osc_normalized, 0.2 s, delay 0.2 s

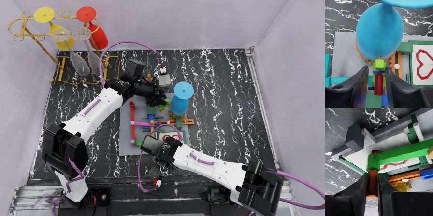R 192 -62 70, 11 -6 -99, 51 86 0, 15. L 380 -31 158, -1 -87 -49, -99 -6 11, 26. Camera 73 -3 839, 37 -2 -93, -2 -100 1

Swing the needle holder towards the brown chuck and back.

[0.000, 0.000, 0.000, 0.000, 0.000, 0.000, 1.00, 0.002, -0.001, 0.002, 0.000, 0.000, 0.000, 0.44]
